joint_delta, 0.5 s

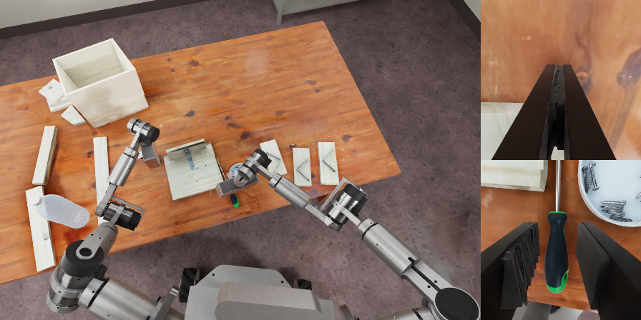R joints -13 106 55 -37 33 79 28, 384 103 47, 10 16 -98, 49 -87 -9, 30. L joints 34 78 -89 -65 -22 105 -135, 493 434 20, 0 0 -100, 91 41 0, 0. Camera 52 52 1172, 38 3 -92, 10 -100 1

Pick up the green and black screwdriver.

R501512502537493472503499 L500501501501501499500500
